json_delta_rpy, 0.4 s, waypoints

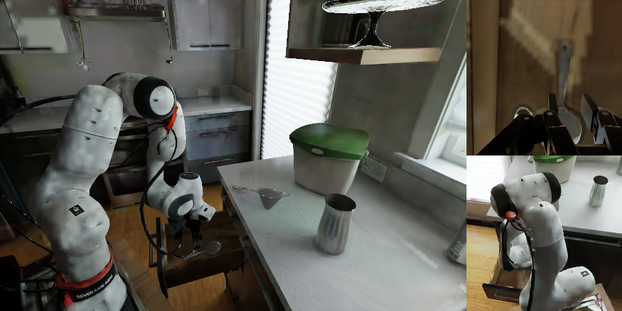R 369 71 -232, -1 1 -100, 32 95 0, 31. Camera 2 -576 546, 61 66 -44, 73 -68 -1

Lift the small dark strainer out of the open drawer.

{"arm": {"position": {"x": 8.2, "y": 0.2, "z": -24.7}, "rotation": {"roll": -0.4, "pitch": -0.5, "yaw": -1.1}}}
